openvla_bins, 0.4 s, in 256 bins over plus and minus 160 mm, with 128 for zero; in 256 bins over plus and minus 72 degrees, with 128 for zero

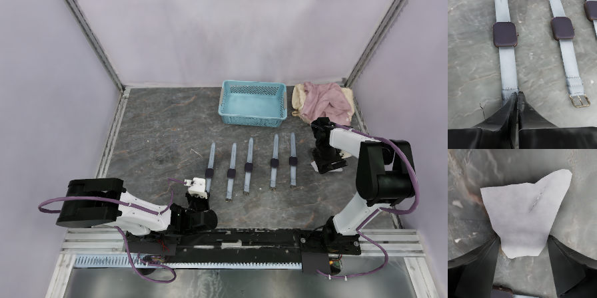R 402 65 932, 47 40 79, 13 85 -51, 59. L -65 175 877, 26 -57 78, 96 10 -24, 3. Camera 869, -3 -50 -87

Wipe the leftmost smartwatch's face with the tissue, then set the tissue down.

126 126 125 129 138 122 157 128 128 128 128 128 128 7
